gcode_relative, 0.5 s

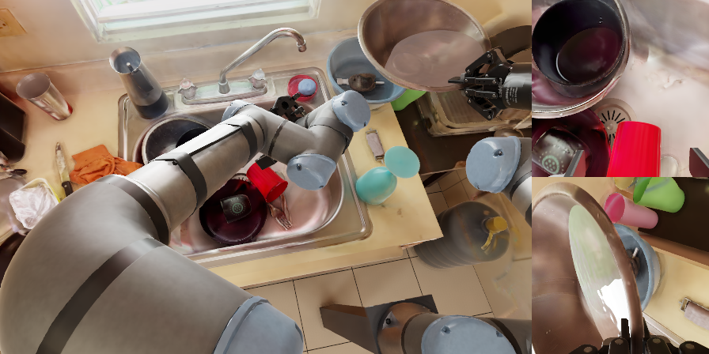R 473 -463 401, 68 20 -71, -68 -20 -71, 11. L 496 -79 169, 22 45 -86, 61 -76 -24, 88. Camera 146 -5 895, 36 -7 -93, -18 -98 0

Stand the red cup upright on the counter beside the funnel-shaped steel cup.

T1 G91 G1 X0.1 Y0.3 Z0.4 A0.0 B0.0 C0.0 S0.0
T2 G91 G1 X-2.6 Y-0.9 Z-23.8 A2.9 B1.4 C-3.6 S87.6
